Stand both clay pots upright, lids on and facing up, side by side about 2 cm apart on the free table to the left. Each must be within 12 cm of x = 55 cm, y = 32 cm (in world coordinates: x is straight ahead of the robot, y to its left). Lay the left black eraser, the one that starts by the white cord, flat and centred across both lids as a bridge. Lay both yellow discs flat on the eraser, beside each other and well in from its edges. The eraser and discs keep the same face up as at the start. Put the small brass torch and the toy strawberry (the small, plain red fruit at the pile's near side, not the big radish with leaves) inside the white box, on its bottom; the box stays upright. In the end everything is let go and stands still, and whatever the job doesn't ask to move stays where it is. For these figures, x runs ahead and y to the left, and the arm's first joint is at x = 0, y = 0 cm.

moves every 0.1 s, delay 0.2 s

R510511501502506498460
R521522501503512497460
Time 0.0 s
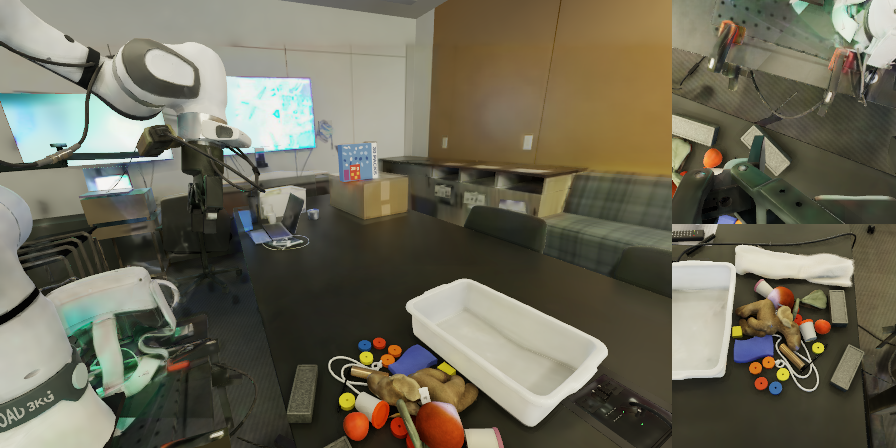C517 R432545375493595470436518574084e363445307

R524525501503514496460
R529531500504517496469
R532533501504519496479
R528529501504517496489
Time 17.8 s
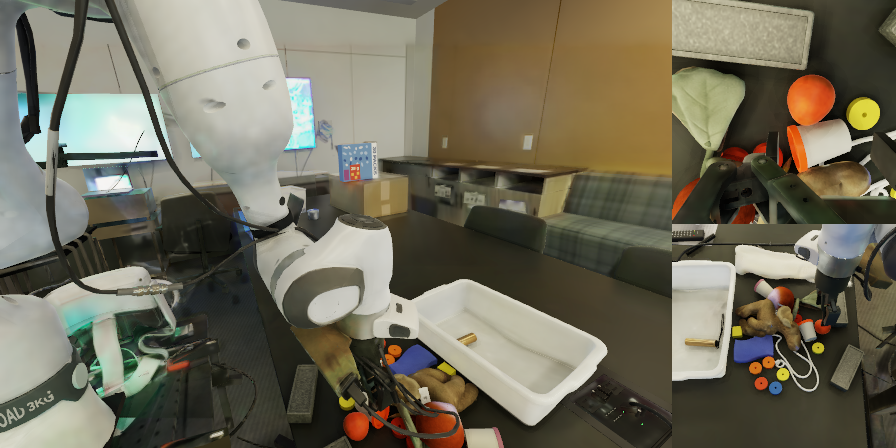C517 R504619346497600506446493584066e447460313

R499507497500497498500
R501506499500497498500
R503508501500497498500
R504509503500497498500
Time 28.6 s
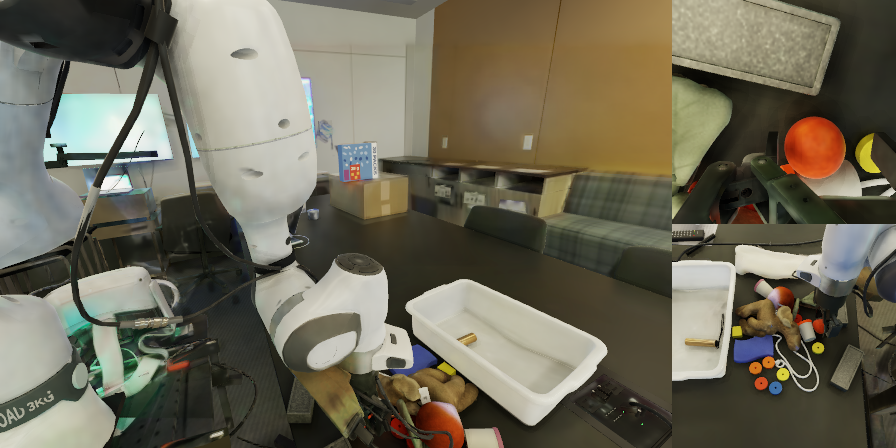C517 R503633347496600509436491576066e457471314

R506511501498502500500
R507508500498502500500
R507506500498502499500
R506504499497502499500
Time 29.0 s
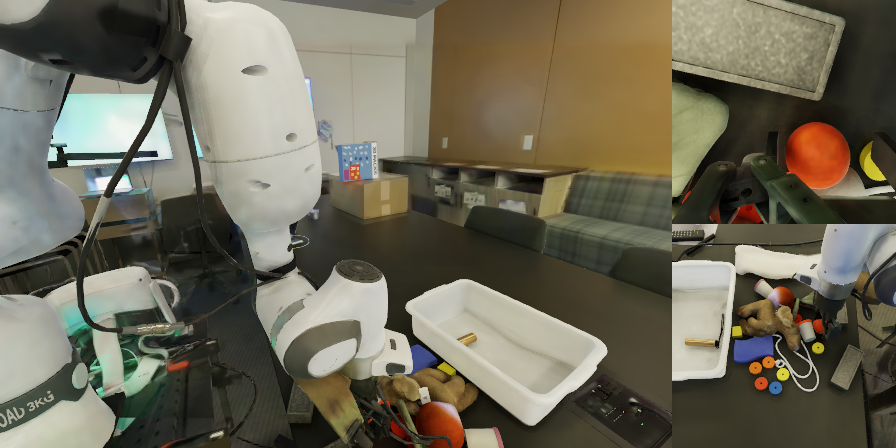C517 R503636348495599509436490576066e458473315

R506503499497502499500
R505502500
R505502500
R505502500
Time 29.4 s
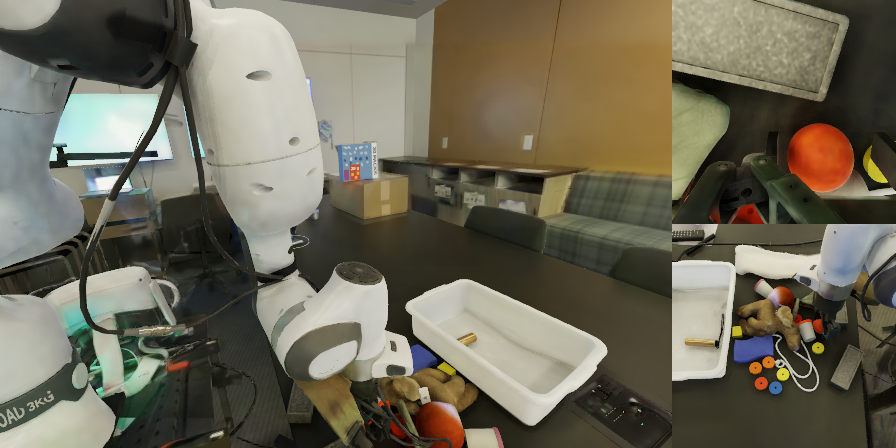C517 R503636347496600508437491577066e459474316

R503501500
hold
hold
hold
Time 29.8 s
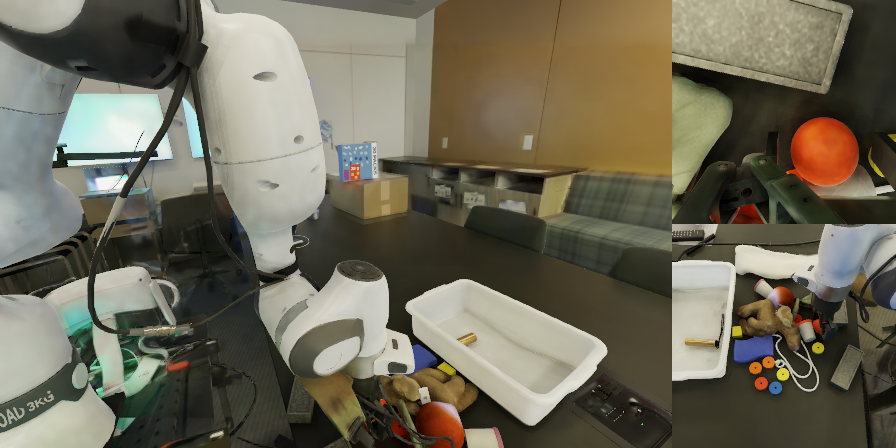C517 R504637348497600507438493578066e459474318

hold
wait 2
R500500500500499501460
R500500500500499501460
R499500500500499501460
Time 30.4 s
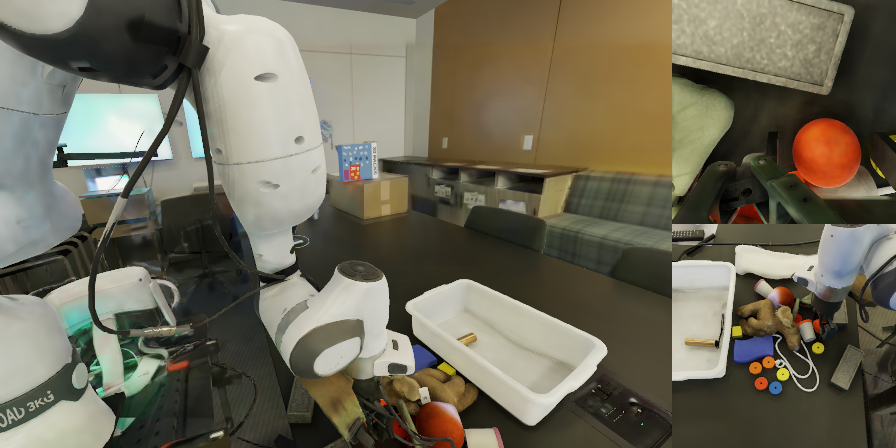C517 R504637347497600506438493578064e459474318

R499500500500499501460
R499500500500500501460
R499500500500500501460
R499500500501500501460
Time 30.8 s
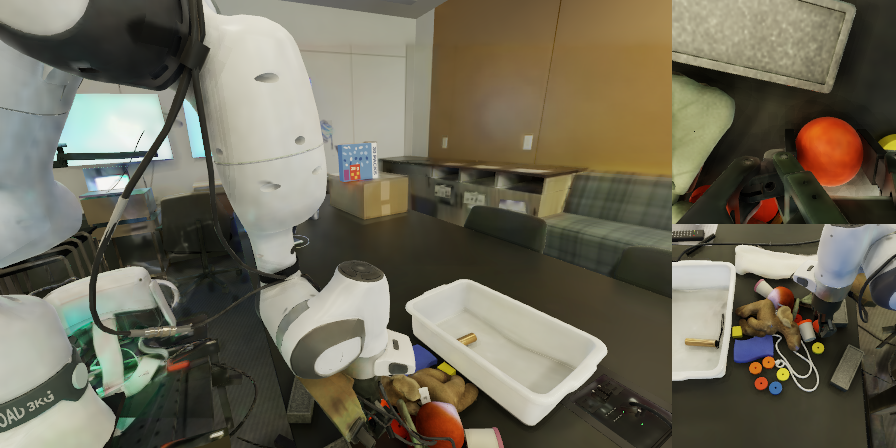C517 R505637347497600506438493578044e459474318

hold
hold
hold
hold
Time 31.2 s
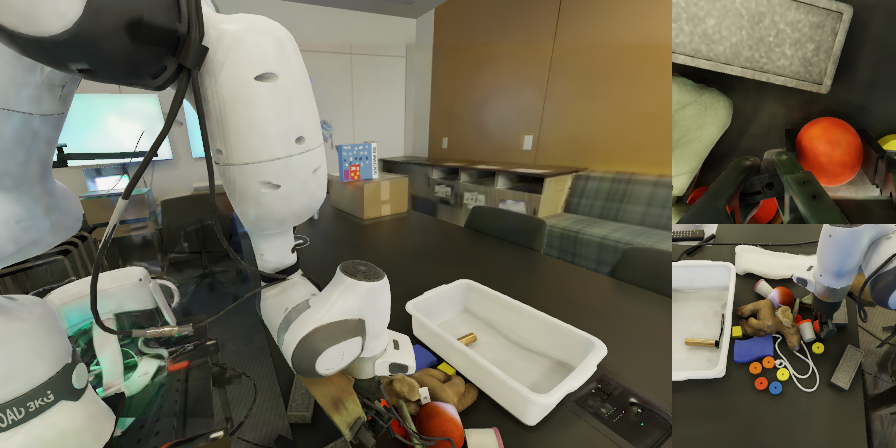C517 R504637348496600507438492578044e459474317

R495484497
R490467495500500499490
R503448499500501498490
R516433501499503497490
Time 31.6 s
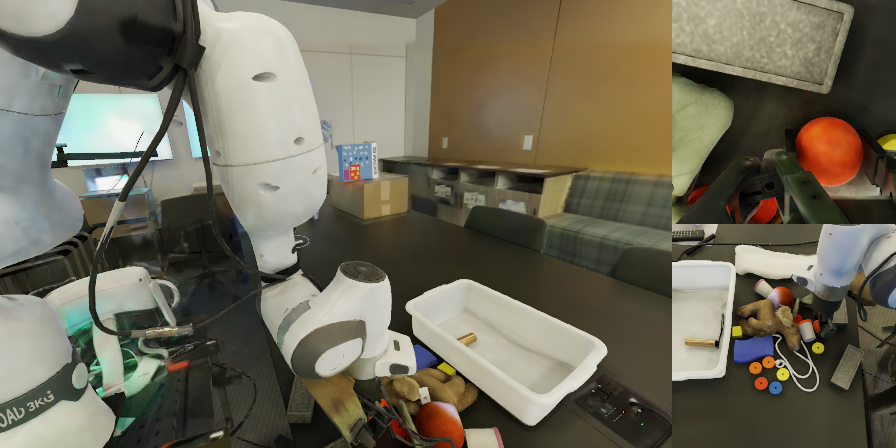C517 R504636348496600508438491578044e458472315

R531428506498504496490
R538429509498504495490
R540445511499504496490
R540460512499504497490
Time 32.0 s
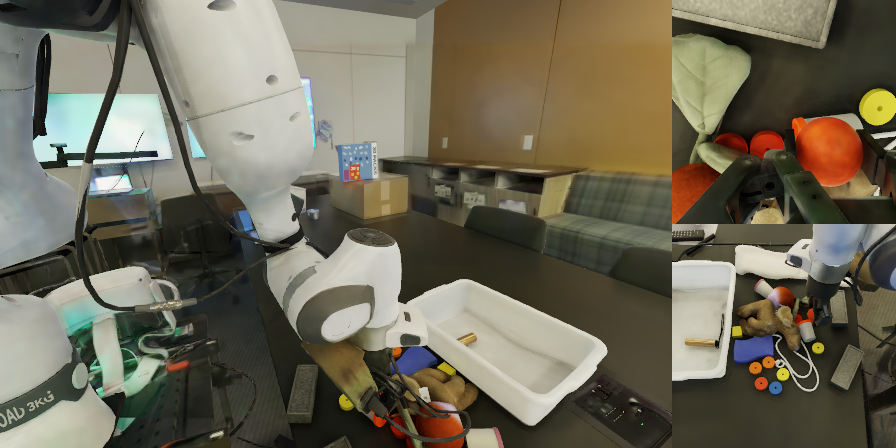C517 R513618350500600508440494579044e451465314

R540473512500504498490
R529484509500503499490
R532490512501503499490
R536495516501503499490
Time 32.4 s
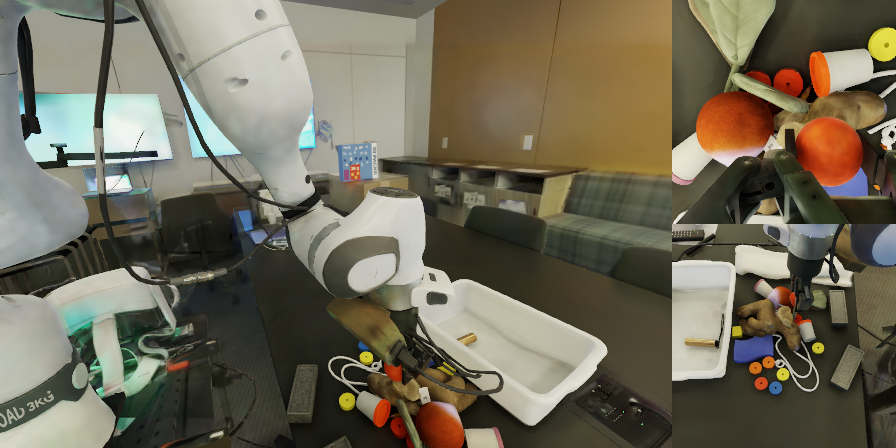C517 R525607352504600507442497581044e448461315

R543497519501503499490
R535500518
R537502518501503499490
R540504517500504498490
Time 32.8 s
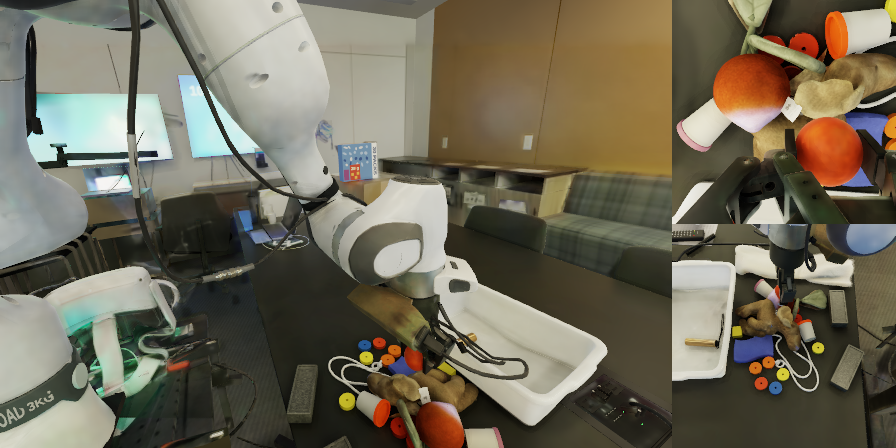C517 R534605354505600507443497582044e450463315

R546504518500504498490
R537504515500504499490
R539504517500504499490
R541504517500505499490
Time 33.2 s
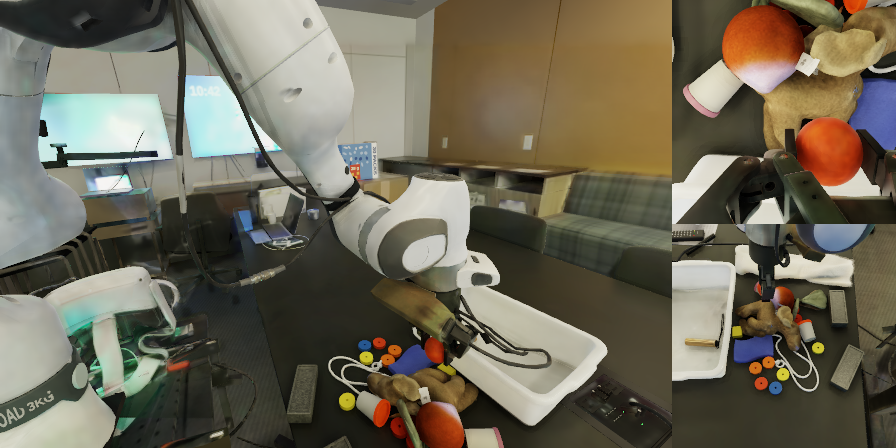C517 R546605358508599508443498582044e455469317

R547504519500505498490
R538504517500505499490
R540506518500505499490
R542508518500505499490
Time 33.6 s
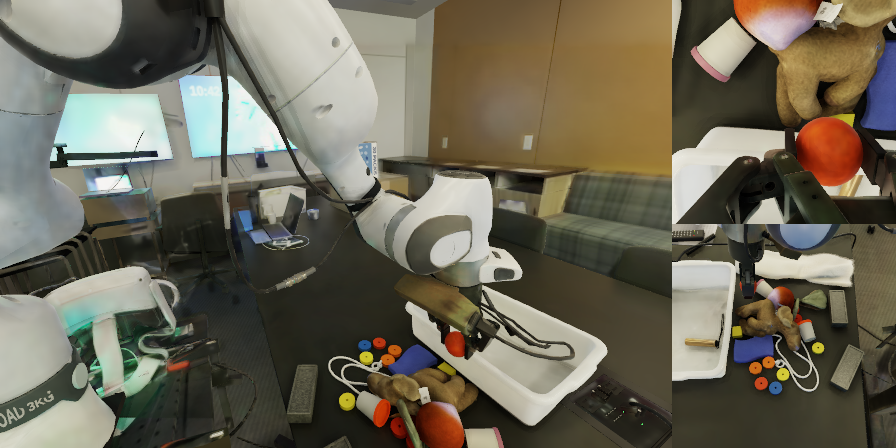C517 R558605361509599508444499583044e460475319

R548509520500505498490
R538508518500505499490
R539514519500505498490
R540519519500505498490
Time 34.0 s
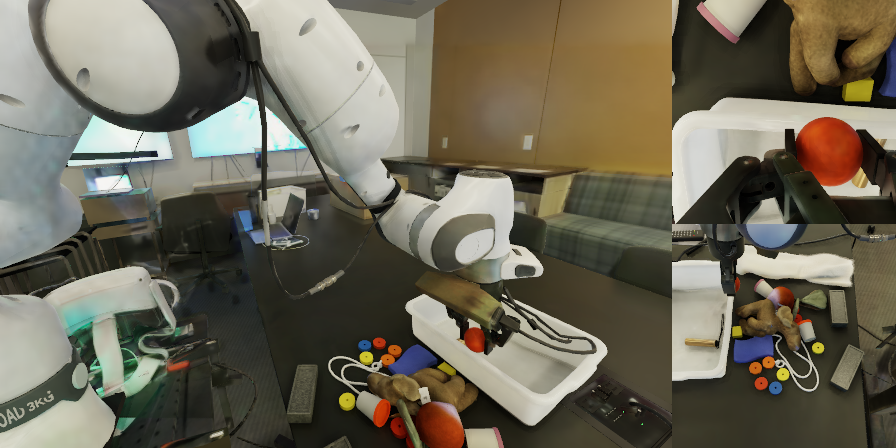C517 R569606364511599508446499584044e465483322

R545522520500505497490
R536519518500505498490
R532527517500505498490
R529534516500505498490
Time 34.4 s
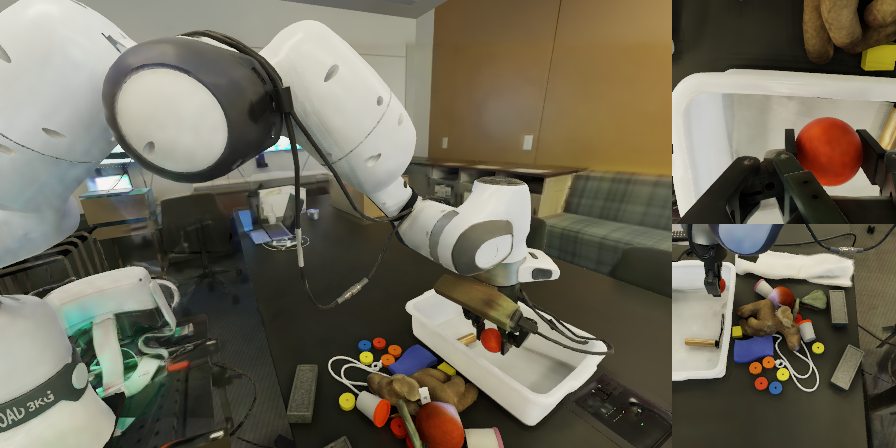C517 R579610367513599508448500586044e469494325

R529539516499504497490
R523533515499504497490
R516532514499503498490
R510528512499503498490
